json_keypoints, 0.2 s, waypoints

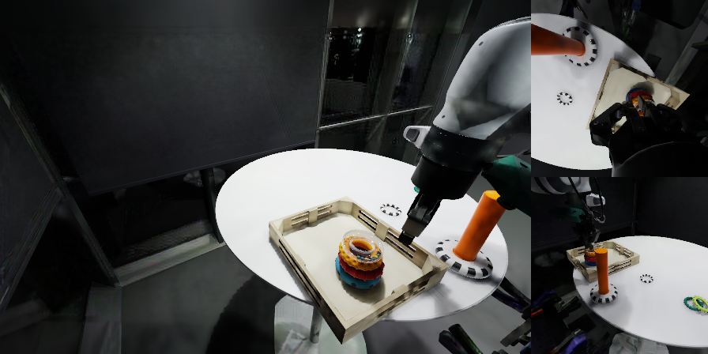R 421 158 133, 9 4 -100, -29 96 1, 20. Camera 285 553 445, 77 -42 -48, -50 -87 -4
{"arm": {"points": [410.2, 152.9, 252.3, 427.1, 138.6, 132.7, 415.3, 176.9, 133.2]}}

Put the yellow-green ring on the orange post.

{"arm": {"points": [431.5, 109.2, 253.3, 442.1, 91.4, 132.1, 420.7, 140.4, 134.8]}}
